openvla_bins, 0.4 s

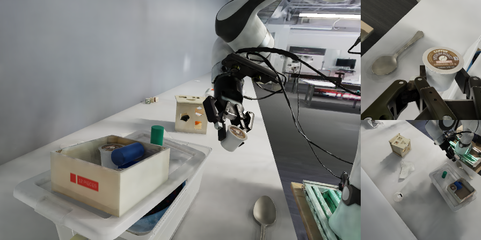R 116 42 516, -7 81 -58, -90 -30 -32, 45. Camera 341, 7 -95 -29

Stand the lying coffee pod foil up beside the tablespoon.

146 149 143 97 174 119 14
